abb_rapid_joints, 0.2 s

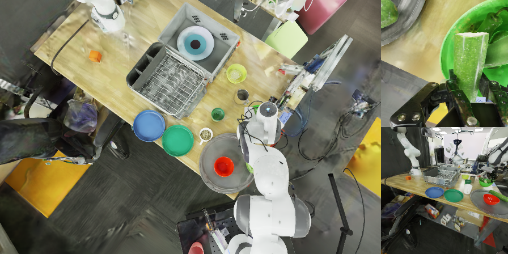R joints -2 42 -22 -103 -1 143 88, 593 -286 86, -7 -23 -97, 96 -29 -1, 36. Camera 475 161 1328, 16 -4 -99, -23 -97 0
MoveAbsJ [-2.1,42.3,-21.7,-102.8,-1.2,143.2,88.1], vmax, fine, tool0;
g_MoveTo 35.7;

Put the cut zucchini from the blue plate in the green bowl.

MoveAbsJ [-2.8,43.5,-21.1,-102.1,-0.9,144.7,87.3], vmax, fine, tool0;
g_MoveTo 0.2;
